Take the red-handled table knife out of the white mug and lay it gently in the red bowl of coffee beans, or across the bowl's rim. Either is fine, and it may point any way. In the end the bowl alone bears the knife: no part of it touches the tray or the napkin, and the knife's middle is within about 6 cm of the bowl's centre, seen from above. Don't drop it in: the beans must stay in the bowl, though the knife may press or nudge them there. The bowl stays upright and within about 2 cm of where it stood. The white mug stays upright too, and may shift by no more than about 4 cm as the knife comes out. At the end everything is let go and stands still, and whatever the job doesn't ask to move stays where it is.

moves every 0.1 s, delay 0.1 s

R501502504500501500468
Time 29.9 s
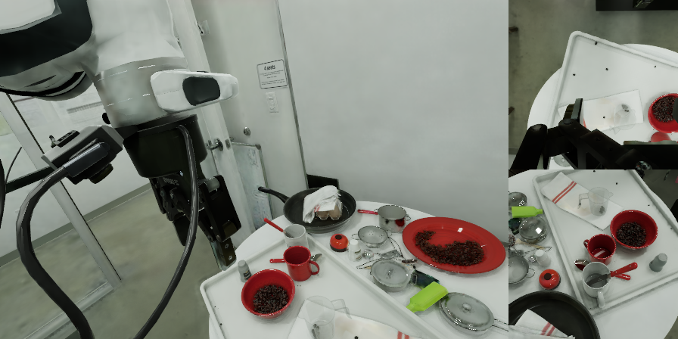C523 R477551310502599490429509570083e370453269

R501504509500501500468
R503508519500503500471
R504511528501505500481
R507515538501507499490
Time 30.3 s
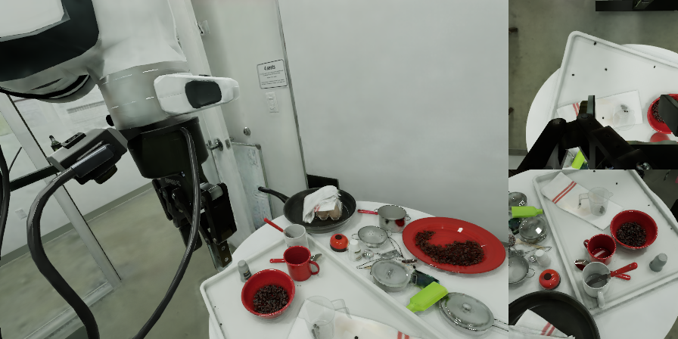C523 R476552312502599489430509570052e372453270

R509517544502508500500
R511518547502509500500
R512518549502509500500
R514518549501510500500
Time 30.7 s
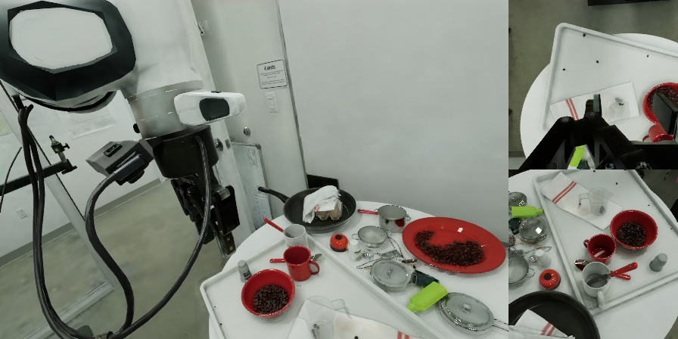C523 R477558325501600491434508575051e377453275

R514519550501510500500
R512513537501508500500
R512514538501507500500
R512514539502508500500
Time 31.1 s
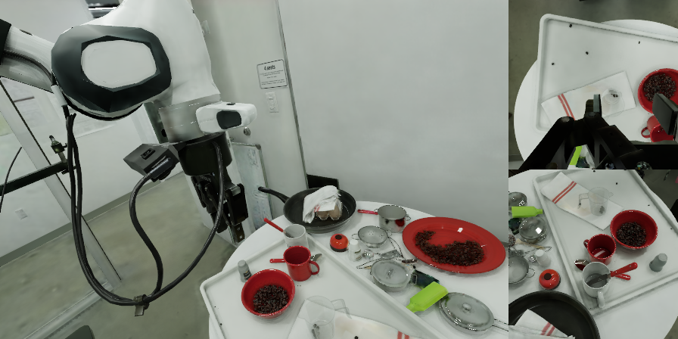C523 R478563336501600490439508579051e384453282

R512516545502509500500
R510512537502507500500
R511514539502507500500
R512515541502508500500
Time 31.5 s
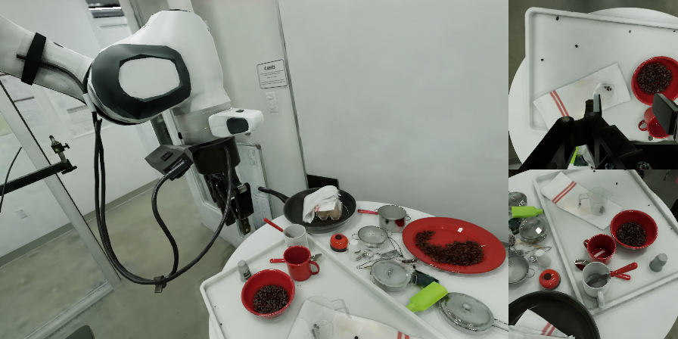C523 R480568347501600492444507583051e390455288

R512517546502509500500
R510514537501507500500
R510516539501508500500
R511517541502508500500
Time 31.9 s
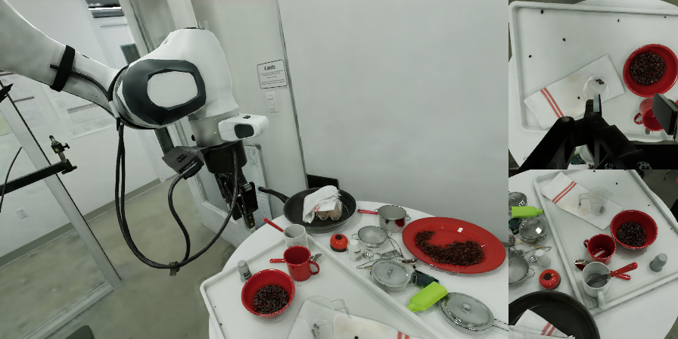C523 R481573357500600492449507586051e395457295

R512518546502509500500
R510514538502507500500
R511516539502508500500
R511517542502508500500
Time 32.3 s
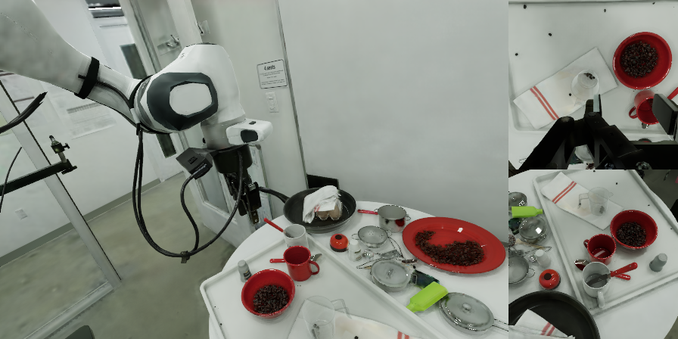C523 R482578367500600493454506589051e400460301

R511519546502509500500
R510515538502507500500
R510517540502508500500
R511518542502508500500
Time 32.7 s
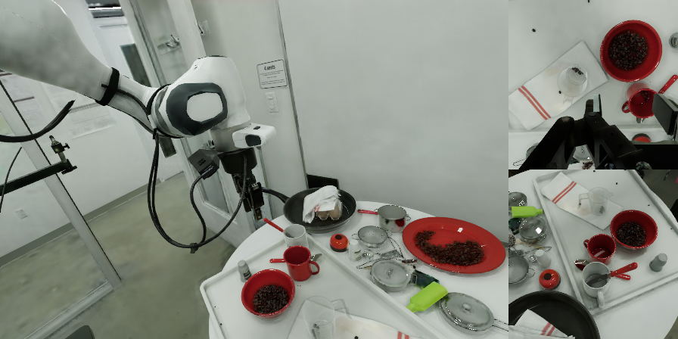C523 R484583378500600494461505592051e405465309

R511520547502509500500
R510516538502507500500
R510518540502508500500
R511520542502508501500
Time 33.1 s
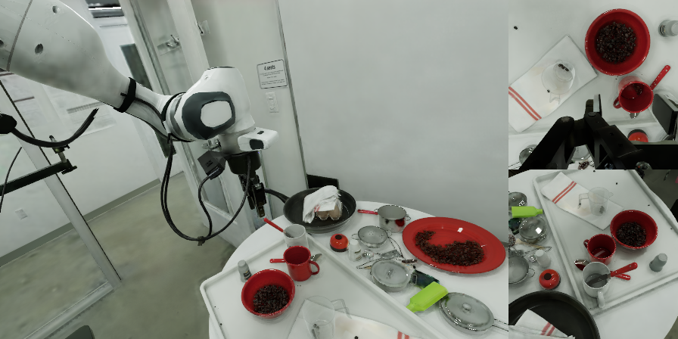C523 R485588387500600495466505594051e409470314

R511522546502509501500
R510517538502507501500
R509519539501507500500
R509520541501508500500
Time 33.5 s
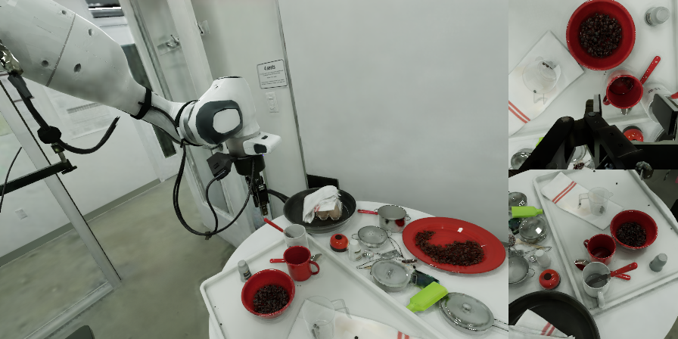C523 R487594397500600496471504596051e413477321

R509522546502509501500
R508518537501507501500
R508521537501508501500
R509522538501508501500
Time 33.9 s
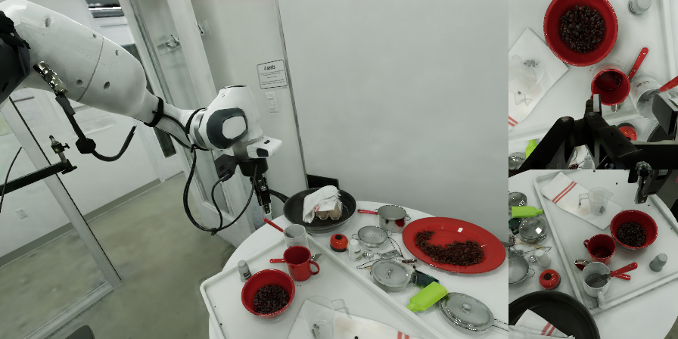C523 R488600408501600497477503597051e415484327

R509525542501509502500
R507519534500507502500
R506522535500507502500
R507525536500508502500
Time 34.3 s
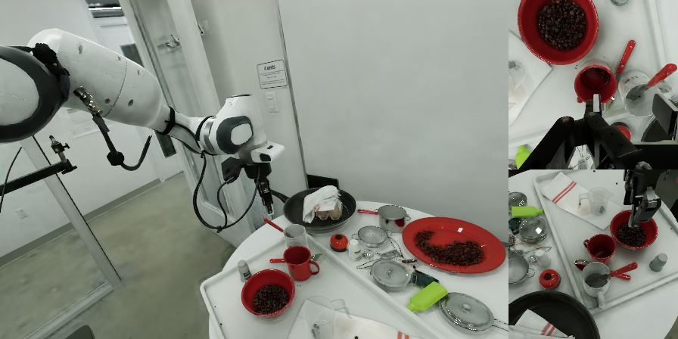C523 R489606417501600498483502599051e418494333

R507526538501509502500
R506523532501507501500
R505523527500506501500
R505521521500505501500
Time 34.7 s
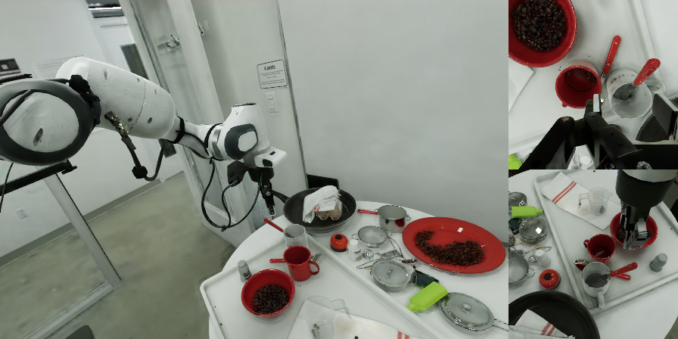C523 R490614426501600500489501599051e420503338

R504518518500504502500
R504516515500503502500
R503513512500503502500
R502511511500503502500
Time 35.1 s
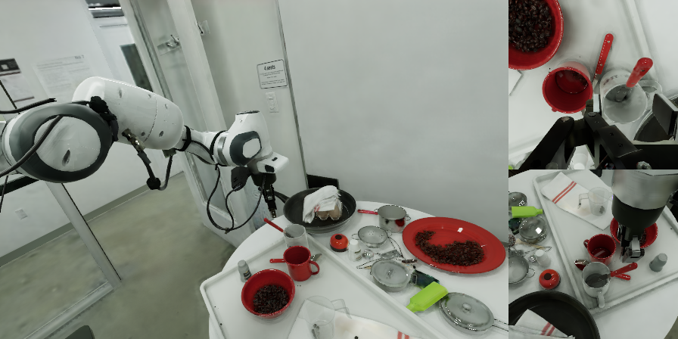C523 R491619429501600500490500600051e421511341

R501509510499503502500
R500508509499503502500
R500507509
R500508509
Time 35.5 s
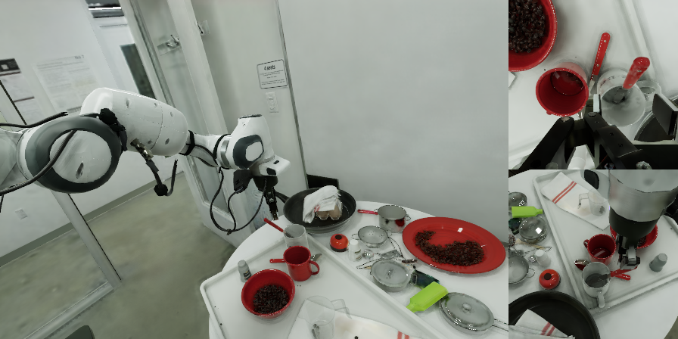C523 R492622431501600500491500600051e422516342

R500505507
R500503505
R500500504
R499499503
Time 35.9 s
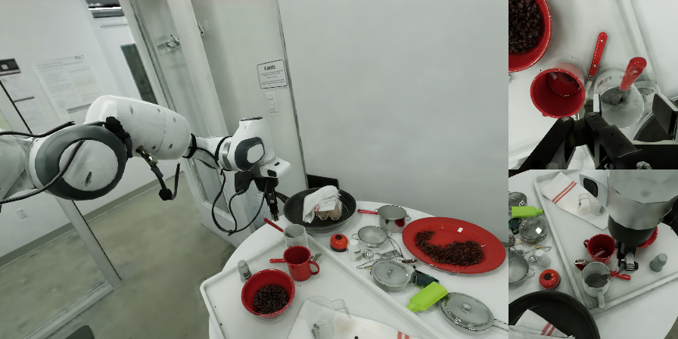C523 R492624432501600500492500600051e422519342

R499498502
hold
hold
hold
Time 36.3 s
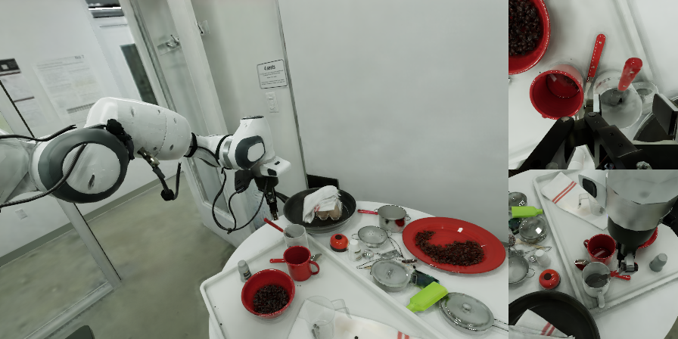C523 R491623433499600499493501600051e422520343

hold
hold
hold
hold
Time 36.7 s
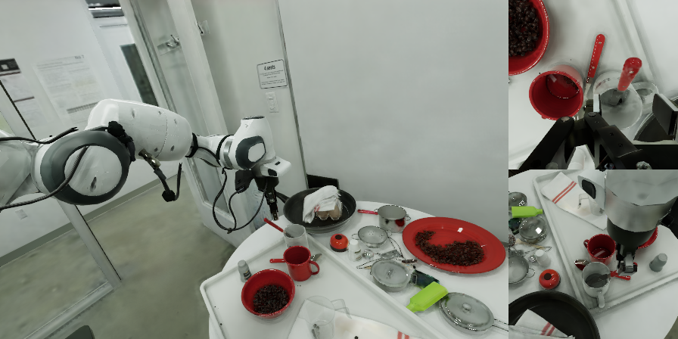C523 R492623433499600499493501600051e422521343

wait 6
R499506501500500500490
R498513502500499500490
R498523503500499500492
R499530504
